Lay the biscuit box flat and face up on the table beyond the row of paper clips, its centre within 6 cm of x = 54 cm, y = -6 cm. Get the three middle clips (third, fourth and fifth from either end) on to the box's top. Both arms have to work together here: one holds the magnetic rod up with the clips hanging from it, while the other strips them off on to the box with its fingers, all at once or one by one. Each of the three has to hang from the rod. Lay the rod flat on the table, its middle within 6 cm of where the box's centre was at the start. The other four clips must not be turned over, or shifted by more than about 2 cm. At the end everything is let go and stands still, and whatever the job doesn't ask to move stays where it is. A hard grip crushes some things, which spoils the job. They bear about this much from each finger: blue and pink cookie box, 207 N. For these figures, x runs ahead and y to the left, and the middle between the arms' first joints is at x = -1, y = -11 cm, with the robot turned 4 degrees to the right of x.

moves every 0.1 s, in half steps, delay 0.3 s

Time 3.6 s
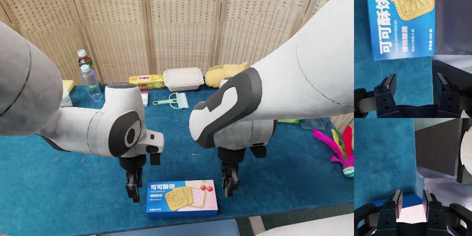C548 R537660322502591458503458409028e552514272 L470660321501594466502466406051e438515269

R496526498499502499500 L501524499
R493546496 L503546500500502500500
R492558497500502500500 L503558503
R490556498 L503560503500504500500
R492552497500502500500 L501554504
R485530498 L510530505
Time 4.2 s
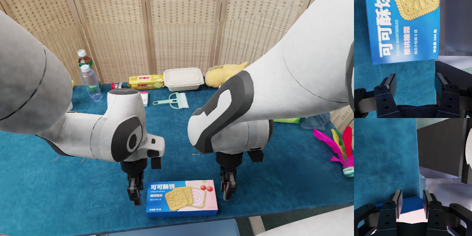C548 R537667321502590457501457410028e551515278 L470666320501594466502466406051e439515274

R479514501 L517514503
R476500501 L523500504
R477498499 L524500499
R484498501 L517500501
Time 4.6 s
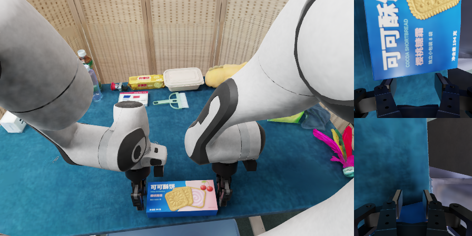C548 R534676321501590457501457410028e549517289 L472675321500594466500466406051e442518286

R486498502 L514500500
R486480502 L514482500
R486460502 L514462500
R487448501 L514450500
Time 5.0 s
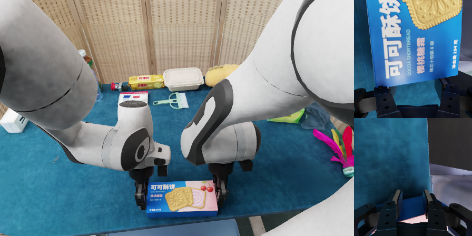C548 R532675321501590457500457410028e549517287 L474675321500594466501466406051e442518285

R487452501 L516452499
R489476500 L516478499
R487492501 L514492500
R487500501 L514500500
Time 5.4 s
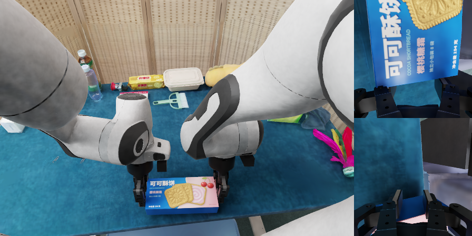C548 R532668321501590457500457410028e550516281 L473668321500594466501466406051e441516279

R489500502 L515500502
R489498502 L515500502
R489498502 L515500502
R489498502 L515498502
R489498502 L515498502
R489498502 L515498502
R489498502 L515498502
R489498502 L515498502
R489498502 L515498502
R489498502 L515498502
R484498512 L511498512
R479496522 L508496520
R470494547 L496494545
R464492564 L489492562
